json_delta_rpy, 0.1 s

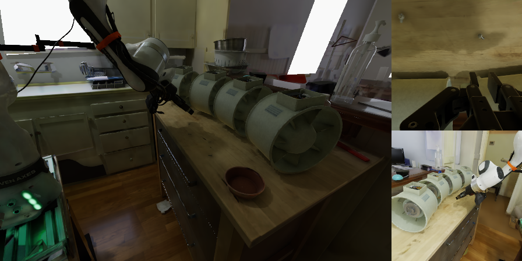R 582 -64 69, 68 -24 -69, 34 94 0, 21. Camera 141 -597 321, 60 66 -45, 75 -66 3

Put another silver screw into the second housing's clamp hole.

{"arm": {"position": {"x": -3.1, "y": 0.7, "z": -17.4}, "grip": 0.23}}
